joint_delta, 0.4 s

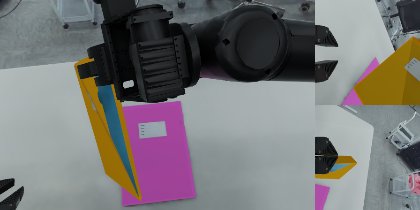R joints -100 -29 76 -114 -160 13 -68, 425 119 366, 42 51 -75, 36 -85 -37, 1. L joints -5 136 -85 -130 62 -52 -10, 241 357 159, 60 -51 -62, -65 -76 0, 29. Camera 165 12 770, 39 -4 -92, -11 -99 0

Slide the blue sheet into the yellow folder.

R509478498486499505520499 L500500500500500500500501
